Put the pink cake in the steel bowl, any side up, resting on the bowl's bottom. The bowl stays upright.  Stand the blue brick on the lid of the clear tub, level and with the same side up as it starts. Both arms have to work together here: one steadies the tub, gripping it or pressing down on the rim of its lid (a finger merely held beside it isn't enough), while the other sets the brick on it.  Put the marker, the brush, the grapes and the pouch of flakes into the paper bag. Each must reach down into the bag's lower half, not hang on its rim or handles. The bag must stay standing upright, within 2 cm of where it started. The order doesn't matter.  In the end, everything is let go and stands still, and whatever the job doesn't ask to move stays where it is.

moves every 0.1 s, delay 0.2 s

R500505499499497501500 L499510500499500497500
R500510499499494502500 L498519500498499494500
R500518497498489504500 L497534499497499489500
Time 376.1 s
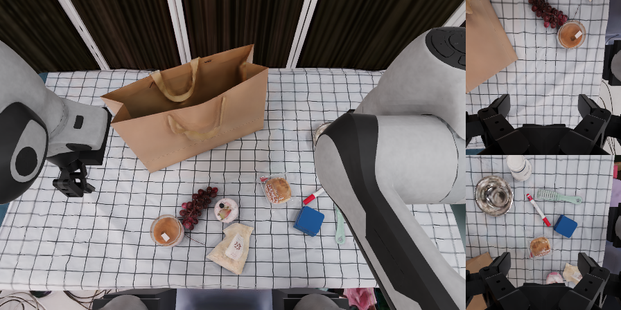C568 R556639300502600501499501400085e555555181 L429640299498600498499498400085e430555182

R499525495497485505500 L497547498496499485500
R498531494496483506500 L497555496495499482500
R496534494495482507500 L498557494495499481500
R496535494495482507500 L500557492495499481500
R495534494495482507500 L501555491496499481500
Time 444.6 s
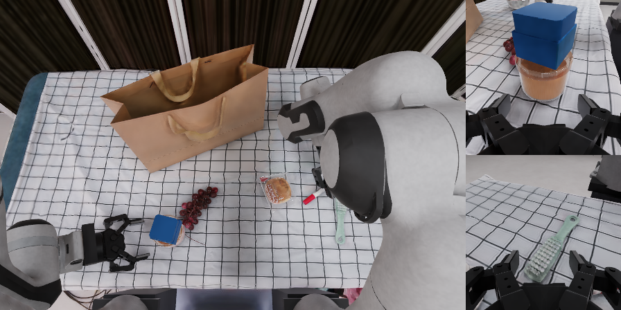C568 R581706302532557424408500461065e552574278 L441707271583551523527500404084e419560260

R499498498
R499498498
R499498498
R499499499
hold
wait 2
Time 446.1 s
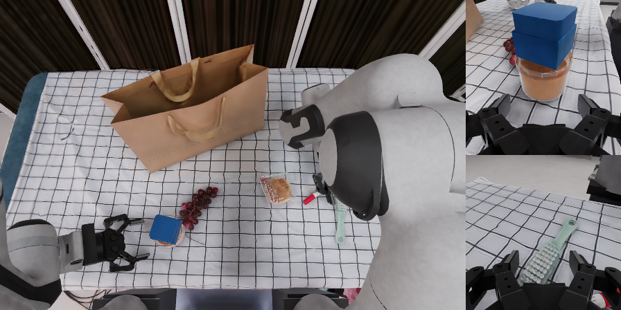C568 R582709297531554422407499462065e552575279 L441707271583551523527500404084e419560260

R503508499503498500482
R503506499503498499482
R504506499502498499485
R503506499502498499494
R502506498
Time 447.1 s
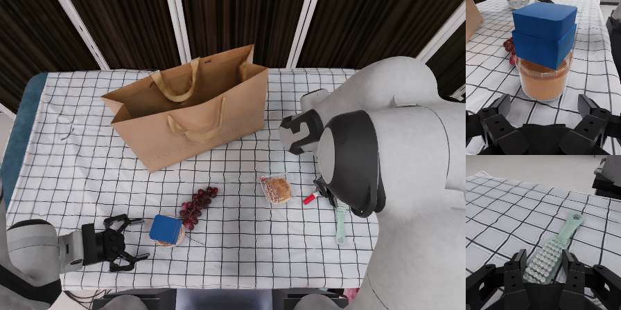C568 R583712297533556424408500460047e552576280 L441707271583551523527500404084e419560260

hold
R500498501500500500460
R500498501500500500460
R499498501500501500460
R499499500500501501466
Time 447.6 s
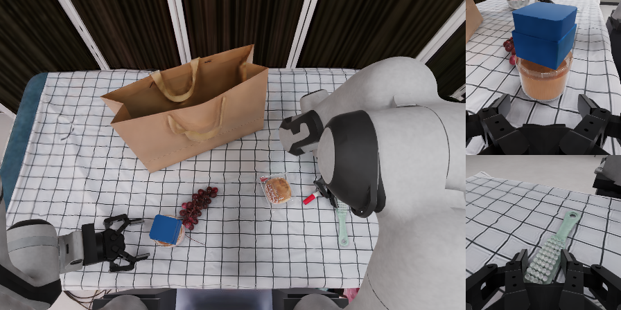C568 R583712297533556424408501460034e552576280 L441707271583551523527500404084e419560260

R499500500500501501472
R499500500500501501472
R499500500500501501472
hold
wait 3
R498490500
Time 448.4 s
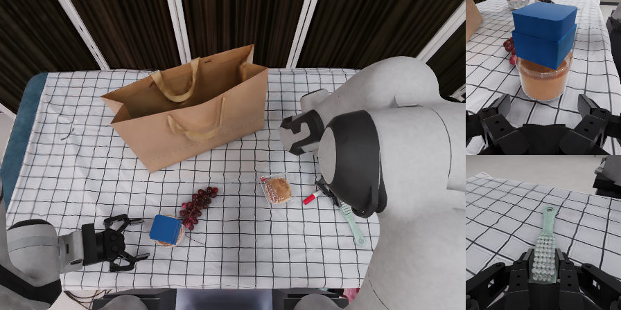C568 R583712297533556424408501460028e552576280 L441707271583551523527500404084e419560260

R498480500
R493459502
R487438502500501501490
R473429506501501503490
R461426509503502504490
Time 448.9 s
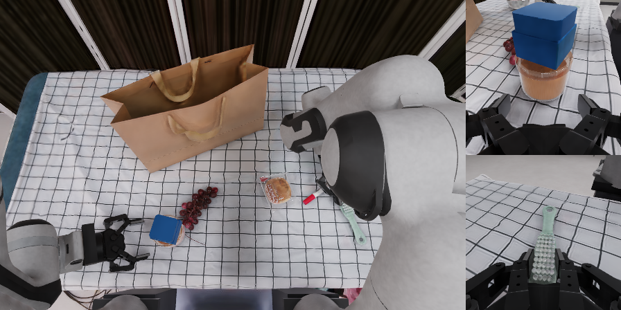C568 R583706298532556423408501462028e552573276 L441707271583551523527500404084e419560260

R451430511504501504490
R446435512504501504490
R444440514504500504490
R443444516504501503490
R444446518505501502490
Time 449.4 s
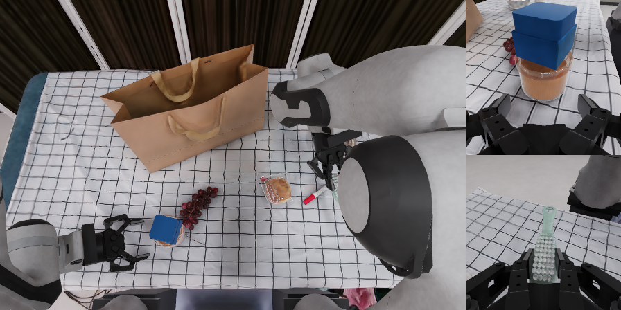C568 R566682304527562426407498464028e551562264 L441707271583551523527500404084e419560260

R444447519506501501490
R444448521506500501490
R443448521507500501490
R442449522507499501490
R442449523508499501490
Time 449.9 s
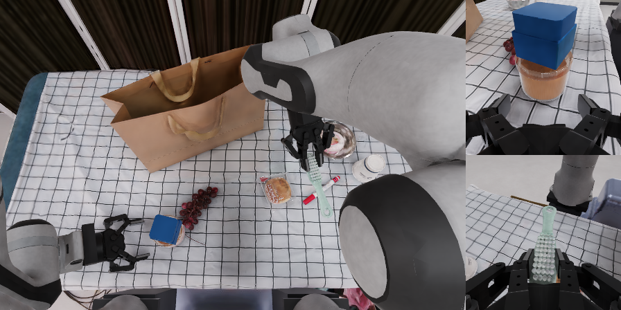C568 R548666311524569431406497465028e548557257 L441707271583551523527500404084e419560260

R441451523508499501490
R440452524508499501490
R439454524509498502490
R439455525510498502490
R444461522509498502490
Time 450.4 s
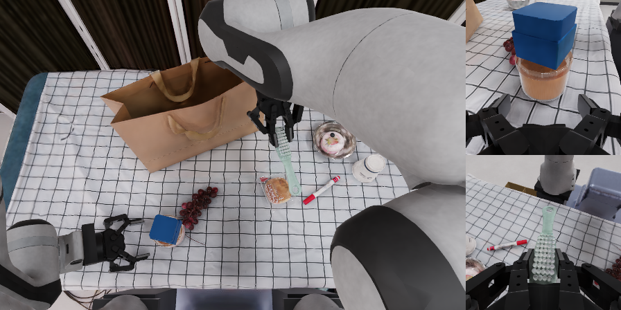C568 R526649320522578441407499463028e544556253 L441707271583551523527500404084e419560260

R450466520508498502490
R455471518507498502490
R468481513504499501490
R468483514504499502490
R465484515504499502490
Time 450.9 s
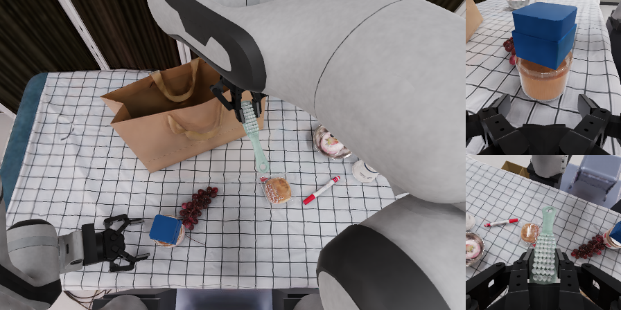C568 R506635328520587455409500459028e541556252 L441707271583551523527500404084e419560260

R459482518506498503490
R465486515505499502490
R462486516506498503490
R459486518507498504490
R454485521509497505490
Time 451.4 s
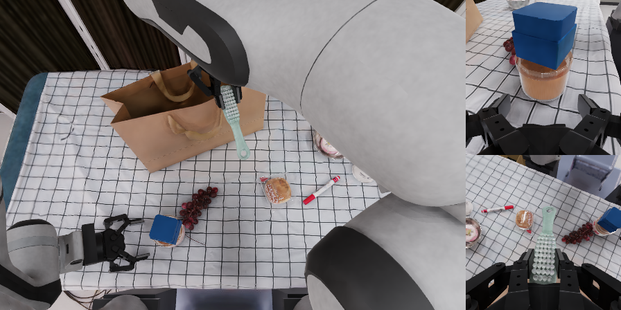C568 R497629332518590461410500457028e539557253 L441707271583551523527500404084e419560260

R462488517507498503490
R460489518508498504490
R458489520509498504490
R454487523511498505490
R463490518509498504490
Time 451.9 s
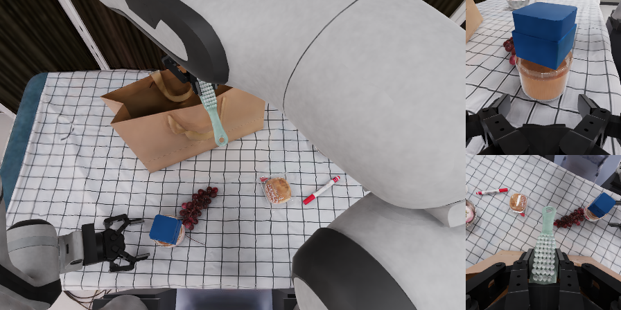C568 R484623338513595472411499454028e536558254 L441707271583551523527500404084e419560260

R461490519510498504490
R459491521511498504490
R456490523512497505490
R463492519510498503490
R466494518509498502490
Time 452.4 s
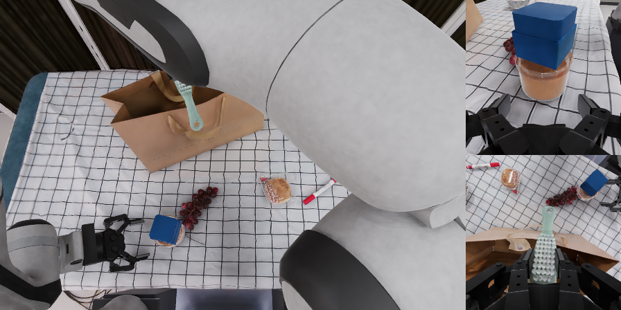C568 R470619344505599485413497452028e533559255 L441707271583551523527500404084e419560260

R470495517509498502490
R472496517509498502490
R475497516508498501490
R478498513507499501490
R480498512506499500490
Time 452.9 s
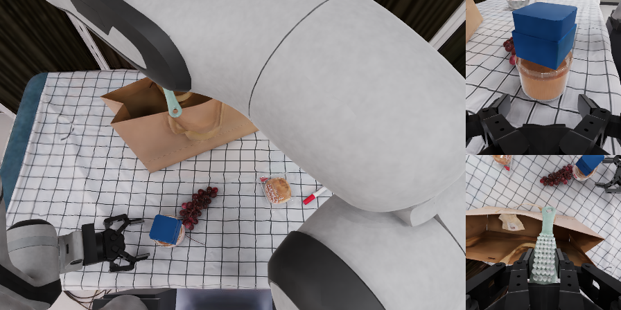C568 R462616348500600494414497450028e531560256 L441707271583551523527500404084e419560260

R484499509504499500490
R486499509504499499490
R486500509504500499490
R485500509505500500490
R483500509505499500490
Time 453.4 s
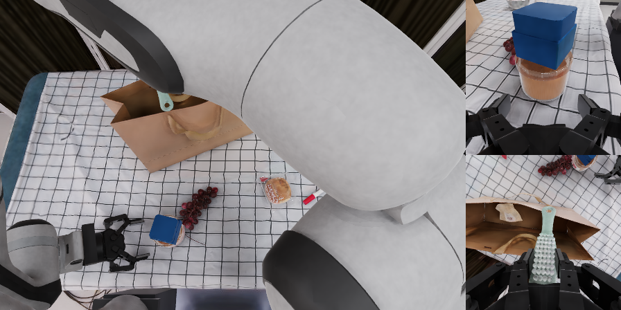C568 R458615351498600498414497449028e530561256 L441707271583551523527500404084e419560260

R485500507505499499490
R488500506504499499490
R491501505503500498490
R492501504
R493501504
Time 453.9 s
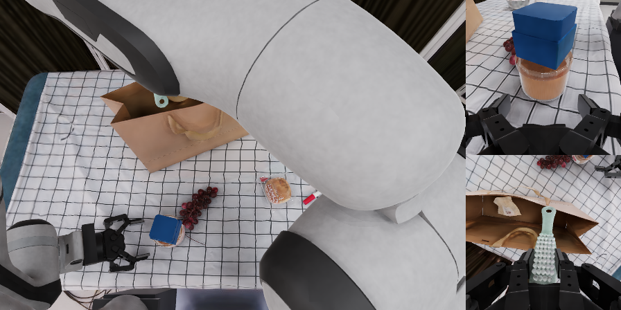C568 R455615352496600501415497448028e529561256 L441707271583551523527500404084e419560260

R493501504
R493501503
R495501503
R498500502
R502500502
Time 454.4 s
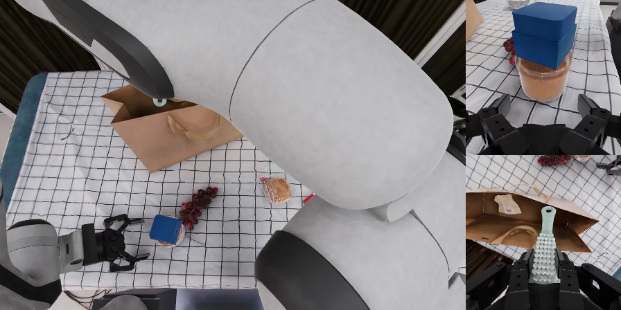C568 R453615353497600503415499448028e529562257 L441707271583551523527500404084e419560260

R503499501
R503499500
R502499498
R501500497
R501500497
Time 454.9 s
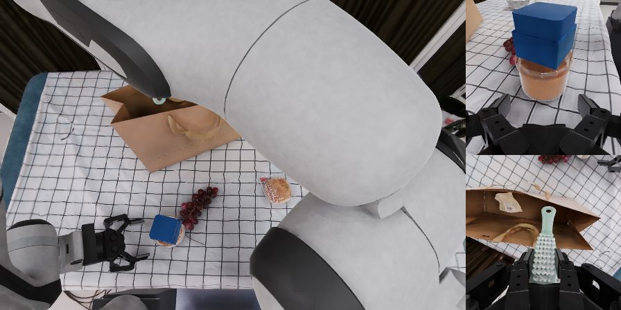C568 R453615354498600504414500449028e528563257 L441707271583551523527500404084e419560260

R501500497
R502500497
R502500498
R502500498
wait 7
R501509500
R501519501498499500490
R501533500
R500544501
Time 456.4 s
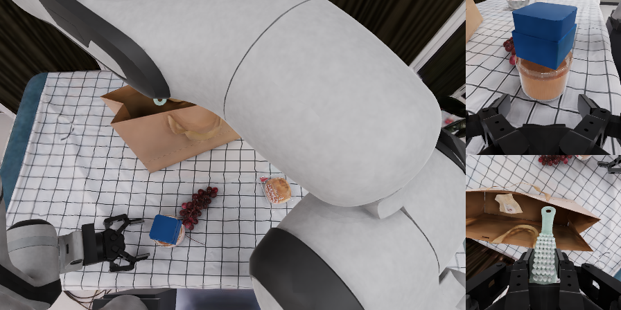C568 R453617353499600502414500448028e528563257 L441707271583551523527500404084e419560260

R498546502
R498549500
R498551499
R498546499
R498547498
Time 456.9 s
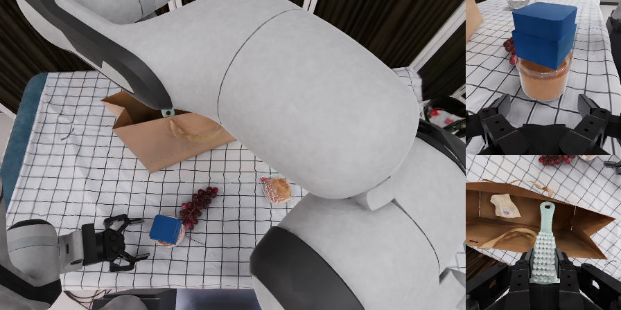C568 R454632353500600501415500448027e528563258 L441707271583551523527500404084e419560260

R498548499
R498545499
R497547499
R496549500
R496546501
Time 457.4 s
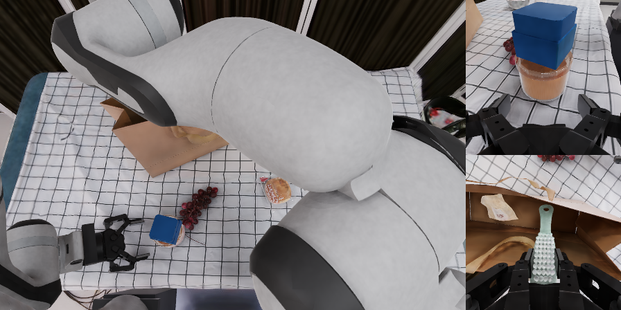C568 R454646351500600500415500448027e528563258 L441707271583551523527500404084e419560260

R495548501
R495549502
R495545502
R495543502
R495539503
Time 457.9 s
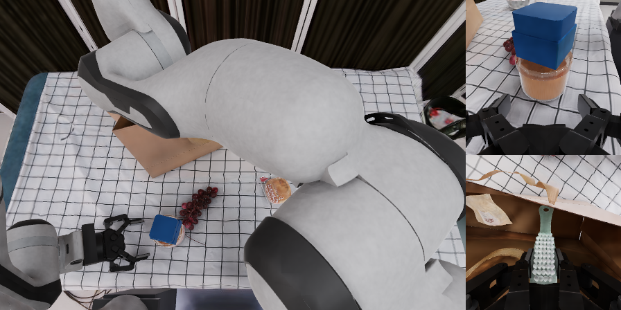C568 R454664349499600500415499447027e526565260 L441707271583551523527500404084e419560260

R494534503
R494527504
R494523504
R494520505
R494518505
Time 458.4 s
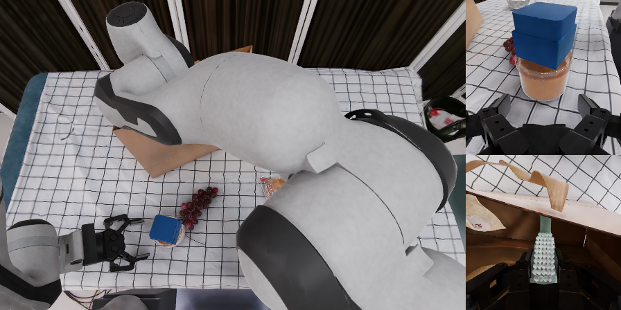C568 R455675348499600499415499447027e525567263 L441707271583551523527500404084e419560260

R494517505
R494515505
R494515505
R494515505
R494514505
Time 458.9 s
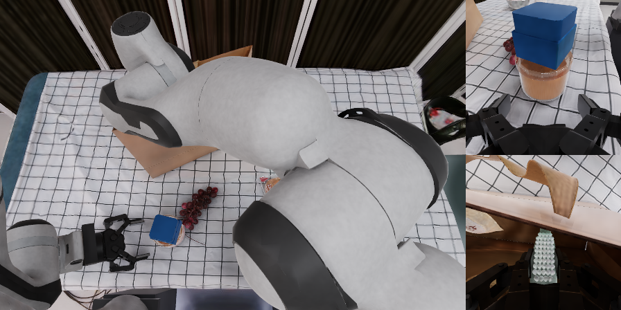C568 R455679348499600499415498447027e524569264 L441707271583551523527500404084e419560260

R494512505503501500520
R494510505503501500520
R494508506503501500520
R494506506503501500513
R495506506
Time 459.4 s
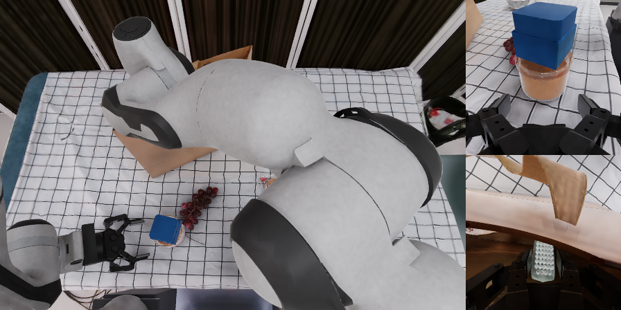C568 R455681348499600499415498447038e524569264 L441707271583551523527500404084e419560260

R495506505
R496505503
R498503502
R499500502
R499499502
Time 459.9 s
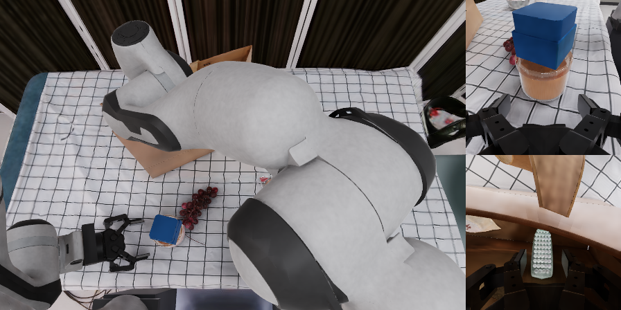C568 R453683349499600501415500447047e523570265 L441707271583551523527500404084e419560260

R499498502
R499498501
hold
hold
hold
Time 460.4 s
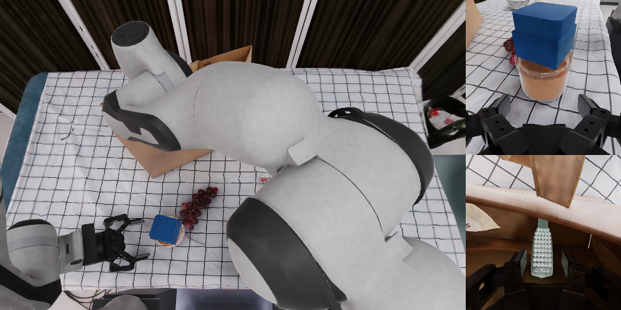C568 R453683349499600502415500448047e523570265 L441707271583551523527500404084e419560260

hold
R503497495
R505494490
R506482489
R507470487
R507446487
R507427488
R506414488
R505409489
R513415484496498499512
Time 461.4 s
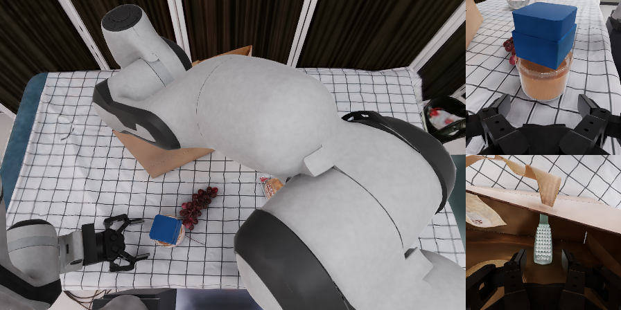C568 R454667349500600504415502448047e526565260 L441707271583551523527500404084e419560260

R521423478494496497512
R532449473492493495509
R540471470491491493500
R546489469491490492500
R540499475492491494500
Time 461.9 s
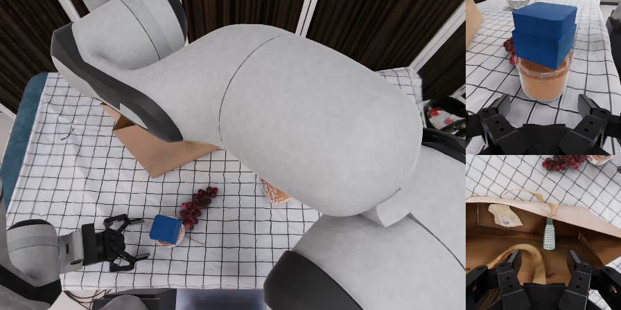C568 R459642346504600501416504446059e530559252 L441707271583551523527500404084e419560260

R543505474493490492500
R547507472493489491500
R551508469492487490500
R544506472493489492500
R545507472493489492500
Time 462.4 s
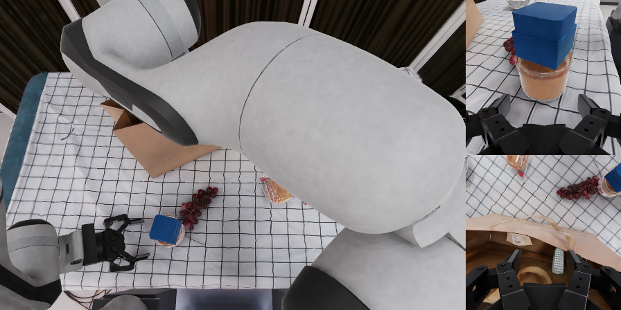C568 R472642340515599494421508439059e533556249 L441707271583551523527500404084e419560260

R547509471493488491500
R551512469492487490500
R544510472493488492500
R544513472493488492500
R545515471492488492500
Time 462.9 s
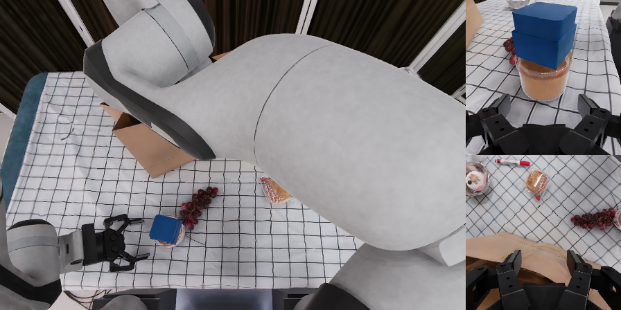C568 R485646333528595489430513430059e536554246 L441707271583551523527500404084e419560260

R548518469492487491500
R541515472493489492500
R541517472493488493500
R542518472492488493500
R545522471492487493500
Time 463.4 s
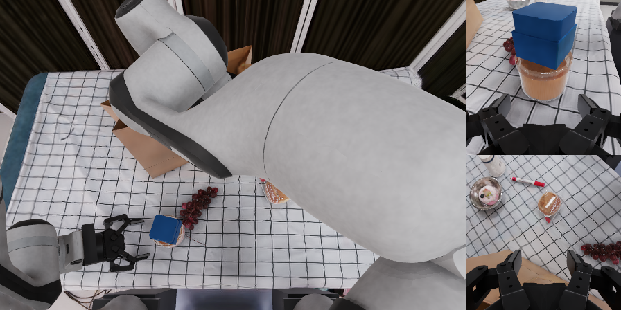C568 R498653327540591487440515421059e538553244 L441707271583551523527500404084e419560260

R538519474493489494500
R537522475493488495500
R537524475494487495500
R539528474493487495500
R534524477494489497500
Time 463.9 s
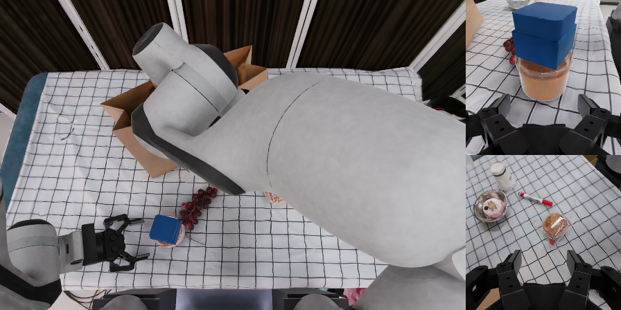C568 R511661320552584486453515413059e539552242 L441707271583551523527500404084e419560260

R534525476494489497500
R536526477494488497500
R538529475493487496500
R533525477494489497500
R533526476494489497500
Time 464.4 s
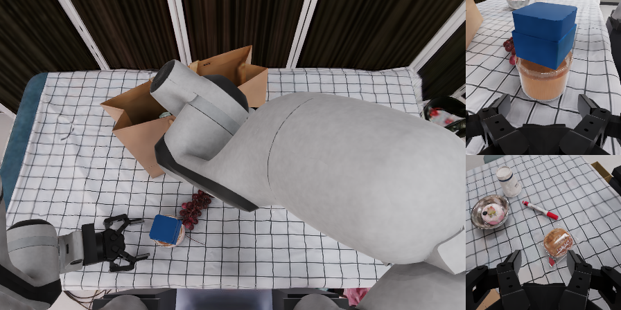C568 R522671315561579487464513407059e539552242 L441707271583551523527500404084e419560260

R534528477493488497500
R536532476493487496500
R531528478493489497500
R531530478493489497500
R532533478492489497500
